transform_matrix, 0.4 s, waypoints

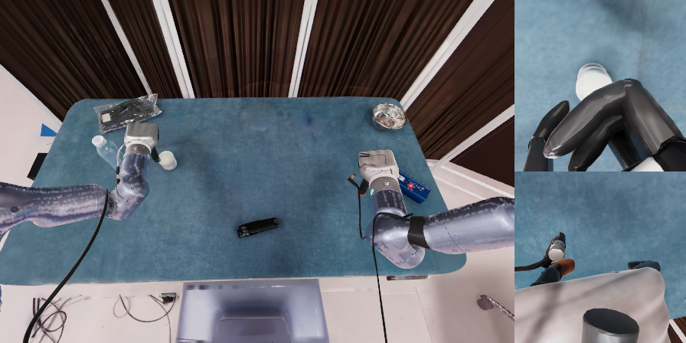R 439 -319 130, 7 -1 -100, 97 -21 7, 73, tips 1 82 133, -7 142 150, -15 76 83, -32 81 78, -49 78 72. L 573 303 101, 16 -13 -98, 98 16 14, 68, tips 9 81 132, 24 139 145, 24 81 83, 41 86 74, 58 82 68. Camera 146 -1 725, 48 -2 -88, -3 -100 1
right matrix: 0.215 0.974 0.069 0.439 0.977 -0.215 -0.007 -0.319 0.008 0.069 -0.998 0.130; gripper: 0.073; thumb: 0.001 0.082 0.133; index: -0.007 0.142 0.150; middle: -0.015 0.076 0.083; ring: -0.032 0.081 0.078; little: -0.049 0.078 0.072
left matrix: -0.138 0.978 0.158 0.573 0.978 0.160 -0.135 0.303 -0.157 0.136 -0.978 0.101; gripper: 0.068; thumb: 0.009 0.081 0.132; index: 0.024 0.139 0.145; middle: 0.024 0.081 0.083; ring: 0.041 0.086 0.074; little: 0.058 0.082 0.068

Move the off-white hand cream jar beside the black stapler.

right matrix: 0.216 0.974 0.068 0.439 0.976 -0.216 -0.007 -0.319 0.008 0.068 -0.998 0.130; gripper: 0.079; thumb: 0.001 0.083 0.132
left matrix: -0.091 0.978 0.186 0.575 0.987 0.114 -0.115 0.289 -0.133 0.173 -0.976 0.076; gripper: 0.082; thumb: 0.009 0.079 0.133; index: 0.023 0.143 0.145
